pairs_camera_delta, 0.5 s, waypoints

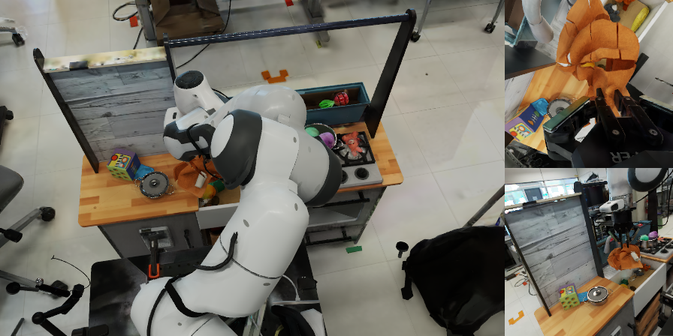R -144 -33 1287, 1 51 86, 66 64 -39, 23. Camera 1271, 0 -54 -84

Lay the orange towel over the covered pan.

position x=-199 y=+8 z=+2 rotation rx=+2.5 ry=+10.3 rz=-1.2 grip=-22
